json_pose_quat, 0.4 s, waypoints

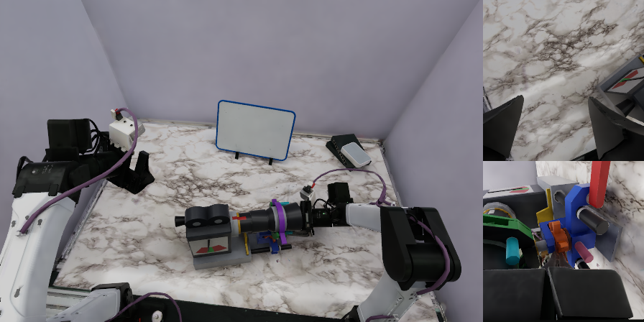R 261 -120 81, 3 95 -32, 4 -32 -95, 0. L 288 290 286, 73 -33 -60, -42 -91 -1, 82. Camera -77 5 810, 63 4 -78, 9 -100 3
{"right": {"position": [0.261, -0.120, 0.081], "rotation": [0.582, -0.813, -0.010, -0.023], "gripper": 0.000}, "left": {"position": [0.288, 0.290, 0.286], "rotation": [0.091, 0.872, -0.194, 0.440], "gripper": 0.082}}

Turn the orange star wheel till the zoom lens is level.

{"right": {"position": [0.234, -0.118, 0.074], "rotation": [0.576, -0.818, 0.007, 0.000]}, "left": {"rotation": [0.092, 0.872, -0.194, 0.441], "gripper": 0.081}}
